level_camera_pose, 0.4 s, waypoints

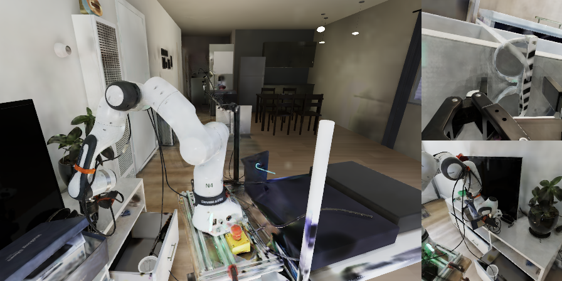R -550 720 761, -1 98 -21, 19 -20 -96, 66. Camera 1247, 0 33 95, 100 0 0
R362680440499598479519480404066

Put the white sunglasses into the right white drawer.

R363679440499598479519480404066
